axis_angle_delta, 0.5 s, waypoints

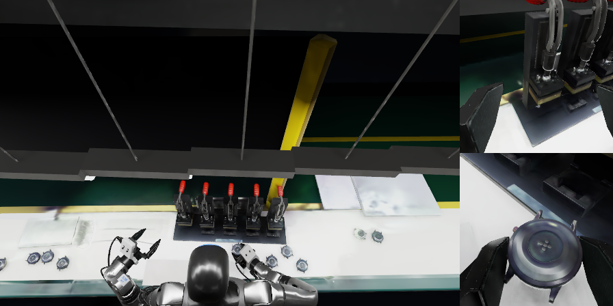R 199 -86 44, 65 62 -44, 69 -72 1, 50. L 202 249 245, 81 -55 -18, -55 -83 9, 74. Camera -84 -42 1213, 57 -1 -82, -1 -100 1

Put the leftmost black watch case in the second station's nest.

right position: 5.3 11.3 0.4; rotation: 0.02 0.03 -1.00 17.1; gripper: 3.9
left position: 8.0 -8.7 8.3; rotation: -0.63 -0.41 -0.66 12.0; gripper: 5.0
